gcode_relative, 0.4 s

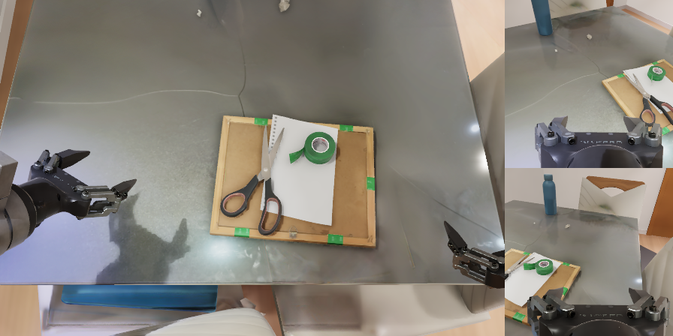R 483 -173 179, 74 44 -51, 55 -84 6, 93. L 375 333 172, 72 -17 -67, -21 -98 2, 83. Camera 133 52 867, 41 12 -91, 34 -94 3

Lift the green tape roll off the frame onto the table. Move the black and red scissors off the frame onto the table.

T1 G91 G1 X8.7 Y20.6 Z-5.7 A-1.2 B2.0 C2.2 S92.1
T2 G91 G1 X9.3 Y-17.6 Z-7.0 A0.0 B1.0 C1.0 S76.9
